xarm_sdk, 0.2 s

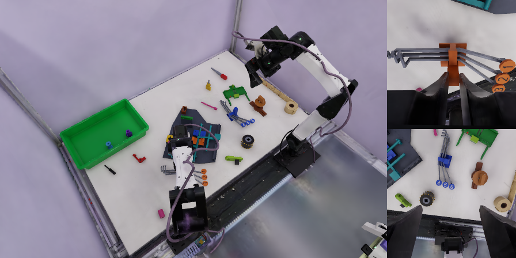R 275 -265 305, 50 7 -86, 11 -99 -1, 87. L 207 192 100, 22 -12 -97, -53 -85 -1, 18. Camera -167 411 1055, 45 -33 -83, -60 -80 0
right.set_servo_cartesian([275.2, -264.9, 304.7, -179.1, -30.4, 6.0])
right.set_gripper_position(850)
left.set_servo_cartesian([206.8, 192.3, 99.8, -179.1, -14.6, -32.5])
left.set_gripper_position(174)

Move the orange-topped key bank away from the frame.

right.set_servo_cartesian([275.2, -265.0, 304.9, -179.1, -30.4, 6.0])
left.set_servo_cartesian([239.8, 252.7, 133.1, -179.3, -13.6, -39.0])
left.set_gripper_position(0)
